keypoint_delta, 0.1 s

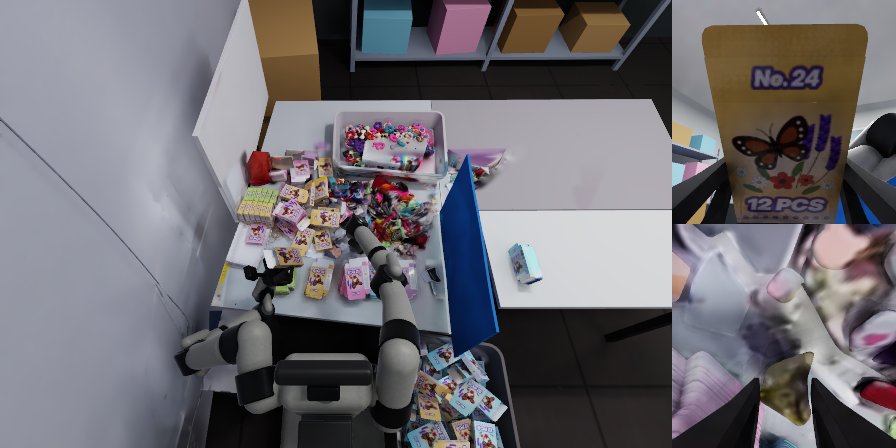R 91 1276 625, -2 100 0, 72 1 69, 32. L -161 1011 463, 57 -80 20, 34 1 -94, 64. Camera 1300, -1 86 50, 100 1 0

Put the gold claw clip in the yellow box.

R499497501507501507496499497 L500500500496500510504500490
